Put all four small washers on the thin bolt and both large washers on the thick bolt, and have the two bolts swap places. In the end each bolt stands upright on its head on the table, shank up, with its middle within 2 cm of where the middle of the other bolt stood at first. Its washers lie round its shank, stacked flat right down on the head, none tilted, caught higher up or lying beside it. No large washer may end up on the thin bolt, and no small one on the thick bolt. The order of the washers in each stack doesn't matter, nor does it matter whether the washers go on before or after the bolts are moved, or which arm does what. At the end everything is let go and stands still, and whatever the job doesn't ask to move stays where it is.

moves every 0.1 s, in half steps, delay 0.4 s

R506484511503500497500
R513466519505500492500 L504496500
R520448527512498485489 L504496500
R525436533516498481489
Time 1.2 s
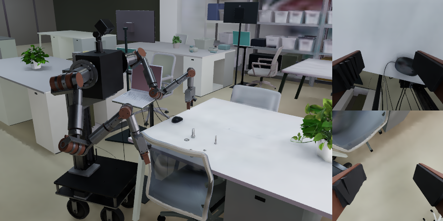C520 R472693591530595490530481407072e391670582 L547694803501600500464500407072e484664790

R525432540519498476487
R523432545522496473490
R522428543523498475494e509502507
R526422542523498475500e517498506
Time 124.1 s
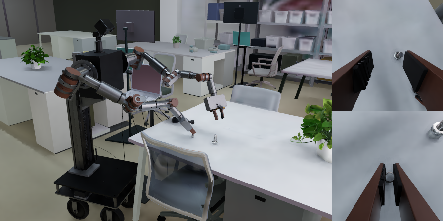C520 R547709716563577512519500402009e446640655 L587678701524587456412500453044e518623790

R500500500500500500525
R500500500500500500512
hold
hold
hold
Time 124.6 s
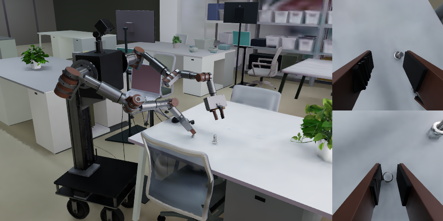C520 R547709716563577512519500402027e446640655 L587678701524587456412500453044e518623790

R499484498
R500468496
R501450497
R502436499
R499434498
R495438498
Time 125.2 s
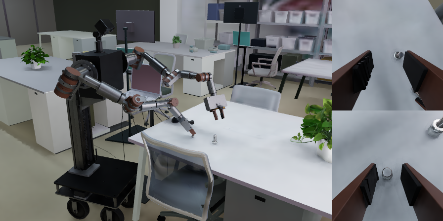C520 R547707716562578511518499402034e446640654 L587678701524587456412500453044e518623790

R481430494
R470420494
R474428493
R478436493
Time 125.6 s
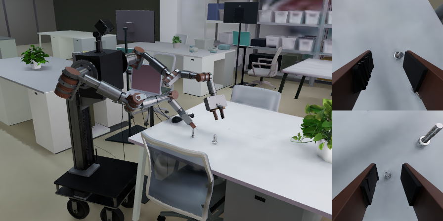C520 R546696716562578511518500402034e448637650 L587678701524587456412500453044e518623790

R488464496
R500490500
hold
hold
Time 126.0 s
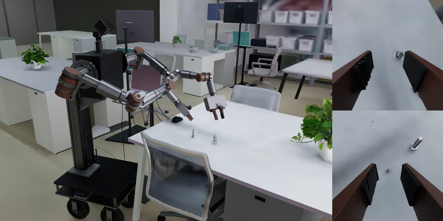C520 R540679714562578511518499402034e450635644 L587678701524587456412500453044e518623790

hold
hold
hold
hold
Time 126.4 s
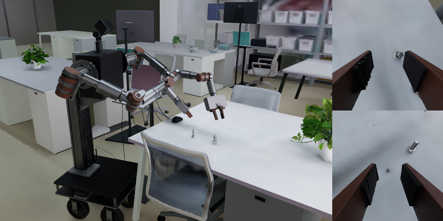C520 R540677714563577511518499402034e451634643 L587678701524587456412500453044e518623790

hold
hold
hold
hold
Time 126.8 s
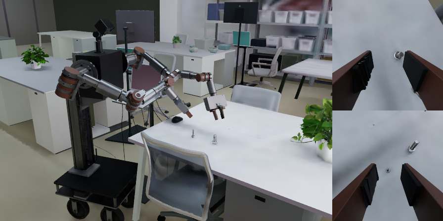C520 R540677714563577511518499402034e451634643 L587678701524587456412500453044e518623790

hold
hold
hold
hold
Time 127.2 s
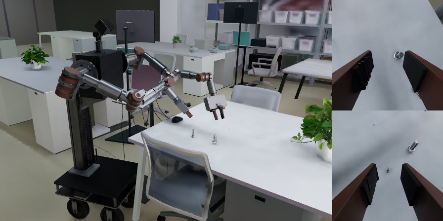C520 R540677714563577511518499402034e451634643 L587678701524587456412500453044e518623790

done
